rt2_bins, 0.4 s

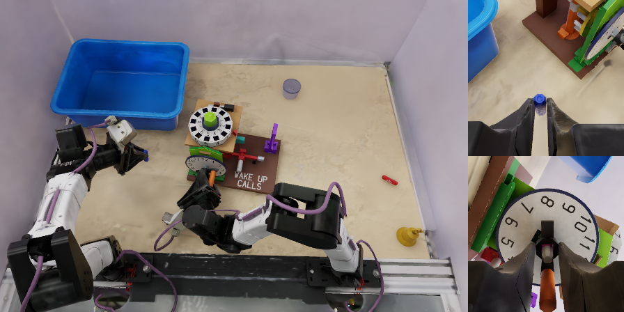R 242 82 90, 88 36 -31, 9 50 86, 24. L 283 245 146, 57 -72 -39, -78 -62 0, 13. Camera -158 -1 963, 47 0 -88, 2 -100 2

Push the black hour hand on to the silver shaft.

0 131 127 128 128 128 128 238 128 128 128 128 128 128 255
